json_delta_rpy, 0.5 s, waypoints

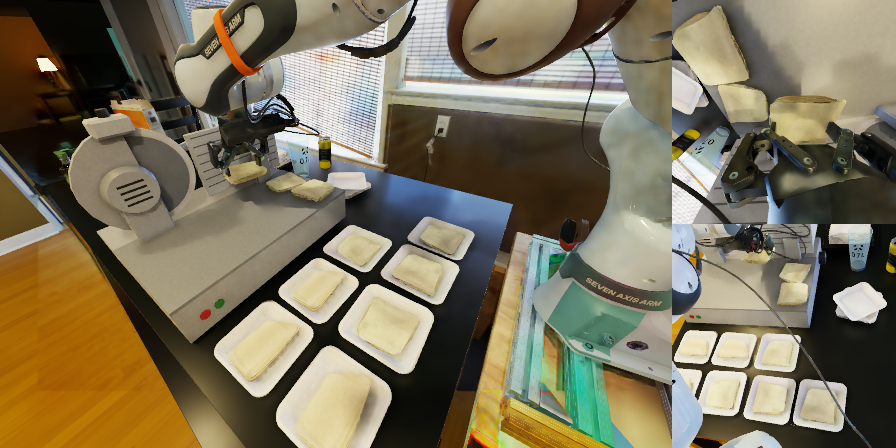R 776 151 200, 23 -6 -97, 22 98 -1, 83. Camera 198 494 473, 50 -63 -59, -80 -60 -4

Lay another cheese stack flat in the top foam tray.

{"arm": {"position": {"x": -28.5, "y": -175.2, "z": -42.4}, "rotation": {"roll": -0.5, "pitch": 3.2, "yaw": -17.9}, "grip": 0.93}}
